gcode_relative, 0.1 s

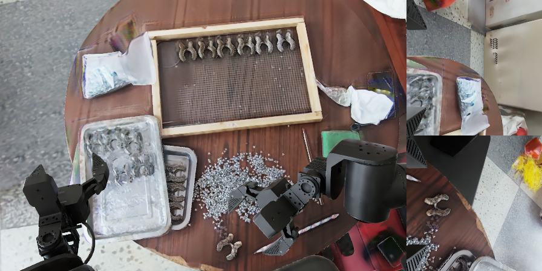R 194 -65 75, -18 53 -83, 95 32 0, 108. L 481 237 139, 81 -10 -58, -14 -99 -2, 108. Camera 165 46 1031, 27 -11 -96, -37 -93 0

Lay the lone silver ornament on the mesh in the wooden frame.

T1 G91 G1 X-3.6 Y9.3 Z-9.9 A0.1 B0.1 C2.2 S67.7
